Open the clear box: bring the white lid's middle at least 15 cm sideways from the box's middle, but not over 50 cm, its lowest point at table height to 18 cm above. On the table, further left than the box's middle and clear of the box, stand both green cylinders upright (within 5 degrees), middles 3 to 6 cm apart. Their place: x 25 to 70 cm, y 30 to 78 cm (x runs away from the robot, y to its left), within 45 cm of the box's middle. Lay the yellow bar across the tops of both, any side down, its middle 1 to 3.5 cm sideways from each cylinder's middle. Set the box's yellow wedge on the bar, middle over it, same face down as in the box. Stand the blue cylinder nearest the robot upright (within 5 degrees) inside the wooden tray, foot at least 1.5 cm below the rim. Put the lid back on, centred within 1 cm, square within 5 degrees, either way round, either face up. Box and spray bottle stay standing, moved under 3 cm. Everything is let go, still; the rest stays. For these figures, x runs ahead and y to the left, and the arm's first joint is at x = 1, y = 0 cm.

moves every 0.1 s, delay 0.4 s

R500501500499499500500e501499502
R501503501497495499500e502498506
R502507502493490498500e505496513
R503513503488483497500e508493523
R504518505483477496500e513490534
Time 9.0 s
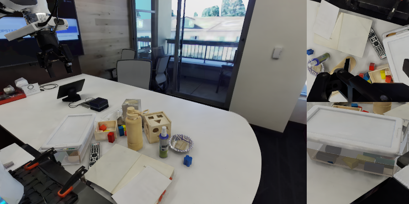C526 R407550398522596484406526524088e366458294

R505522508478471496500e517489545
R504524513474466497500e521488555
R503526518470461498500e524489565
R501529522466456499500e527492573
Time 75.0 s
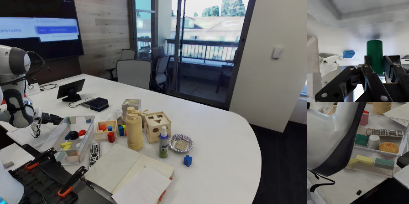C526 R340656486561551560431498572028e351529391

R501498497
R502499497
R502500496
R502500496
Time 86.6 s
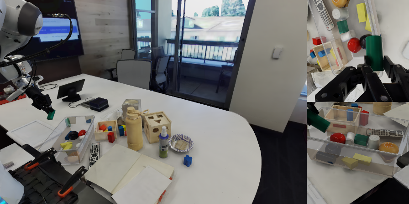C526 R344619451551586498417550523029e379491384

R486547545551509505490
R489547537542507507490
R492545530534505507490
R495542521522504506490
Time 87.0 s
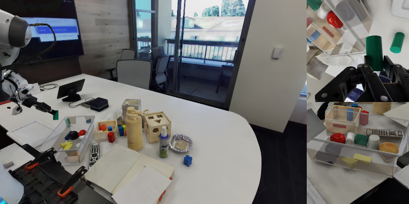C526 R338630466563570533427539557029e363502388

R499539516514504504490
R501525511508504503490
R502512509505503502490
R503501508503503501490
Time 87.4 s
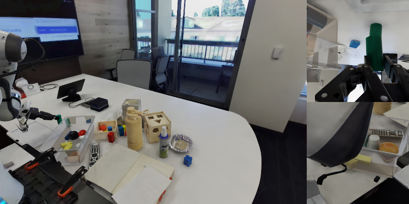C526 R333645475562555557429509569029e353517390

R503495506502503501490
R503494505502503501490
R504495503
R504497500
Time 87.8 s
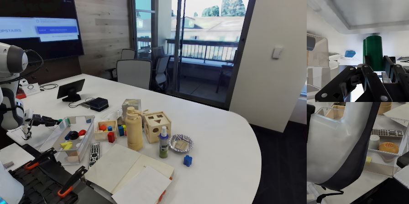C526 R333654477561552560429502571029e350526390

R505498499
R504499498
R504499498
R503499497
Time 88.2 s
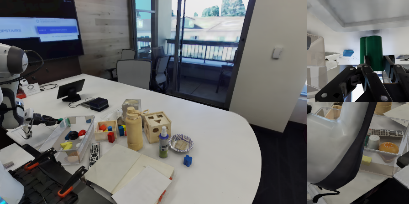C526 R332654479561551560430500571028e350527390

R502499497
R501499497
R500499497
R500499498
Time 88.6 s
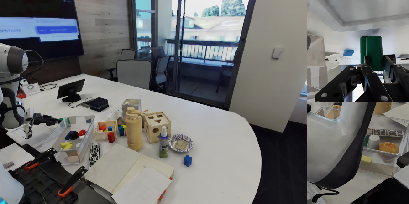C526 R333653479561551560430499572028e350527391

R499499498
hold
hold
hold
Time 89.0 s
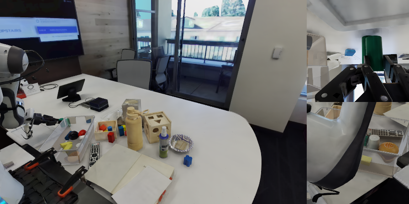C526 R333653479562551559431500572028e350527391

hold
hold
R501503499498499501490
R500506499497499503490
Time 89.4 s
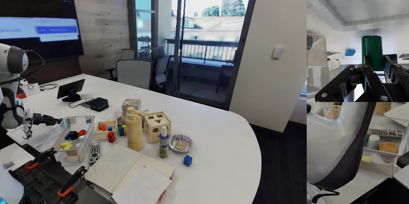C526 R333653479562551559431499573028e350527391

R500509499495499504490
R498512499494499505490
R497511500495498505490
R497509500496498504490
R497507500497498503490
R496506500497498502490
R495505500497498502527
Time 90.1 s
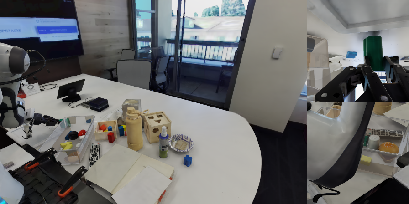C526 R334654478562554557432500573028e352527391

R496505500497498502527
R497504501498498501527
R499503501499499501518
R496493498499499500509
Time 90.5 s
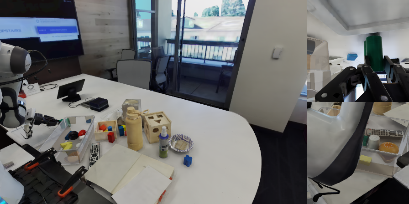C526 R334655478561555557432499573028e353527391

R493483495
R490471489498499499500
R490460485496498498500
R500458480484495493500
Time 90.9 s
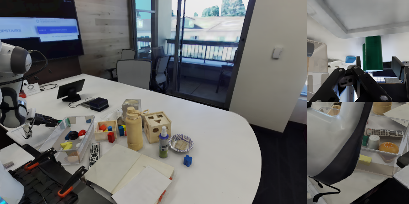C526 R333656478559557556431500572055e353526392

R511461477473492488500
R523465473462487485500
R529468470456484484500
R532471466452479487517
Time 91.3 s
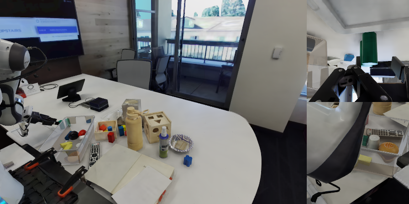C526 R329652476558560555430503571055e354522391

R533473464451477489517
R533476461451473494515
R534477459452471498505
R535480458454468503500
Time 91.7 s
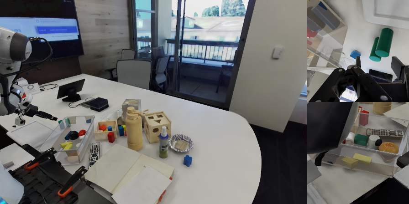C526 R333643470560571538424536553057e360513391

R535482457456466507500
R535484456461463512500
R534487456464461516500
R534488456470460519500e566473478
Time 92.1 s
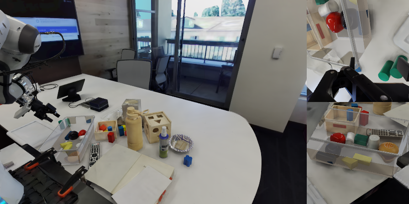C526 R341638460555582514417555507073e372505391

R534489455474459521500e566475473
R533491455480458522500
R532492455485457523500
R531493454491456522500
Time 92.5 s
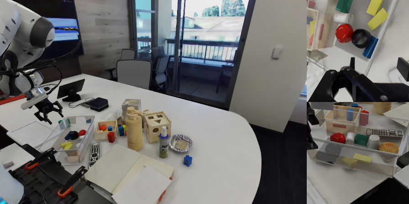C526 R351635449542591496418536455073e389498388

R531493455495455521500
R532494456501454518500
R532495459506454516500
R527510465508462512500
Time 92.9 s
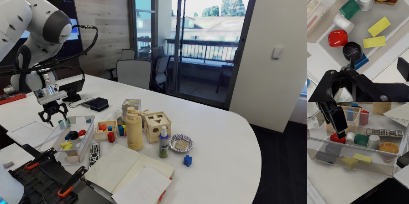C526 R360633438522597489441504419073e409493380

R521525471508469508500
R511542482505481504500
R502554491503489502500
R495557500502495501500
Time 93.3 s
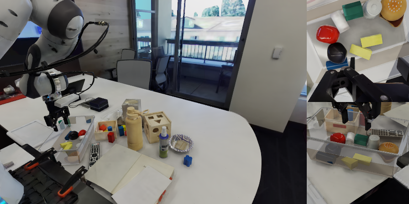C526 R369633427504600494483495402073e425490368

R492558506
R492544510
R494529511
R496517511
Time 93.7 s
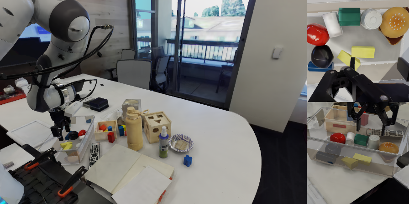C526 R375642419500600499504499400073e431493365

R499510511
R501507509
R501507508
R500506506
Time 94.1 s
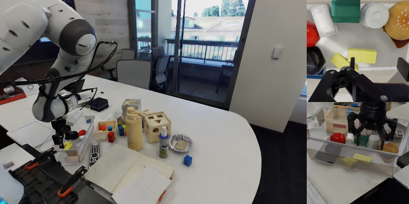C526 R373653419498600498506498400073e432502371

R499505504
R498504502
R499502501
hold
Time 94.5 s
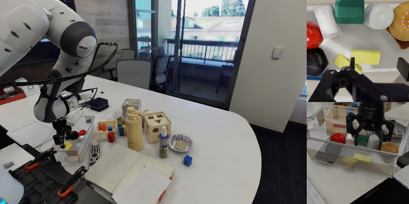C526 R374654420499600500505500400073e432503372

hold
hold
hold
R501498499
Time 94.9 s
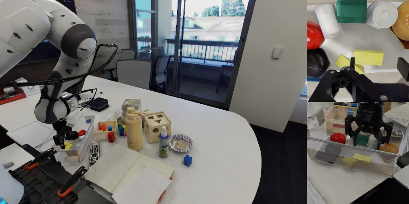C526 R373656421499600500504500400073e432504373

R501498499
R501498499
R501498499
R501498499
R502506502499501500500
R502513505499503500500
R502519507499504500500
R500524508499504500500
R497525506
R496525505
R495523503
R496522503
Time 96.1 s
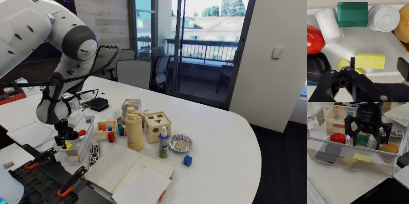C526 R375657422500600500502500400073e432506373

R496517503
R497512504
R497508504
R497505503
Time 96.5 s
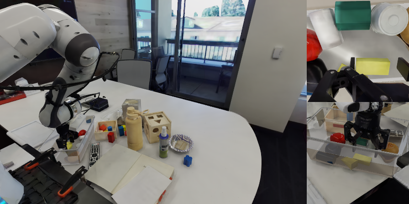C526 R374663423499600500501500400073e432511375

R498504503
R498504502
R498504502500500500460
R498503501500500500460
